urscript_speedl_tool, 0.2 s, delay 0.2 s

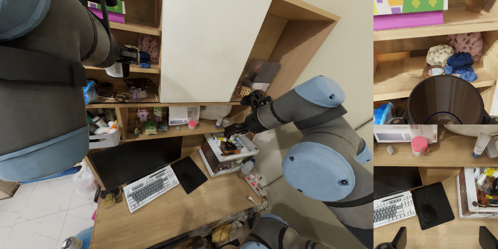R 256 326 394, -16 87 47, 95 1 31, 87. L -188 94 387, -17 34 92, 98 4 17, 72. Camera 971, 10 61 79, 99 -15 0

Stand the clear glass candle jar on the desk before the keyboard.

speedl(in_tool([0.000, 0.000, 0.000, 0.00, 0.00, 0.00]), a=5) # right
rq_move(1) # right
speedl(in_tool([-0.027, 0.016, -0.041, -0.05, 0.05, 0.03]), a=5) # left
rq_move(165) # left
